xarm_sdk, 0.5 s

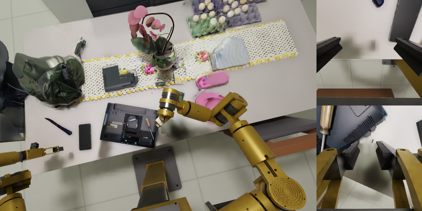R 384 -142 67, 2 1 -100, 52 -85 0, 31. L 350 484 133, 2 -2 -100, 2 -100 2, 91. Camera 300 -98 1052, 18 -4 -98, -22 -98 0
right.set_servo_cartesian([384.0, -142.0, 66.6, 179.8, -1.0, 31.4])
right.set_gripper_position(294)
left.set_servo_cartesian([350.1, 483.7, 133.4, 178.9, -0.9, 0.9])
left.set_gripper_position(850)

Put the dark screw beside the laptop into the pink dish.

right.set_servo_cartesian([384.1, -155.1, 58.2, 180.1, 0.1, 33.5])
right.set_gripper_position(295)
left.set_servo_cartesian([351.7, 485.4, 134.3, 178.8, -1.0, 0.9])
